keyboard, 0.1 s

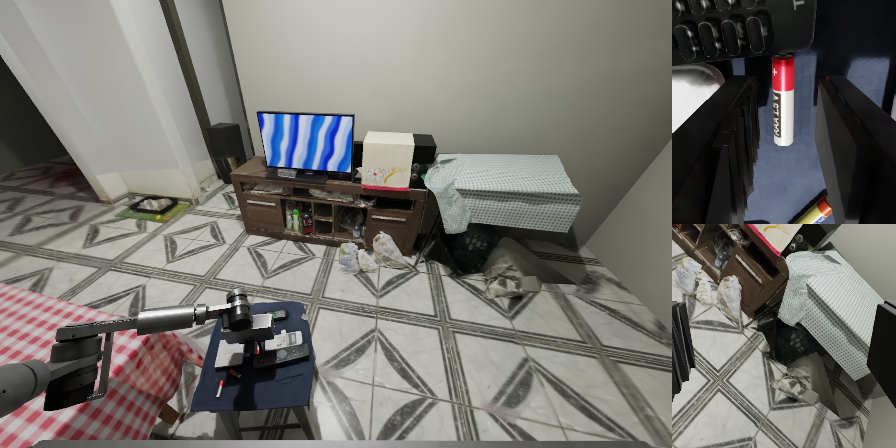R 516 59 269, -1 47 88, 77 -57 30, 72. L -282 803 400, -5 100 7, -99 -4 -13, 23. Base. Camera 822, 0 58 81, 100 1 0

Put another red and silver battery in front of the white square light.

L> f1
